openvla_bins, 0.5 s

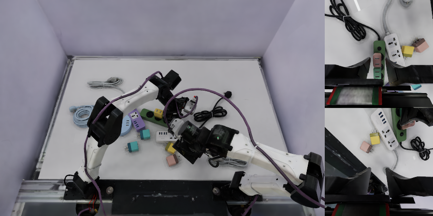R 113 165 833, -28 17 95, 60 -74 31, 47. L 72 45 975, 59 60 54, -36 79 -49, 52. Camera 934, -1 -52 -85

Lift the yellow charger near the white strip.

117 125 139 118 132 119 138 112 95 99 129 123 117 156
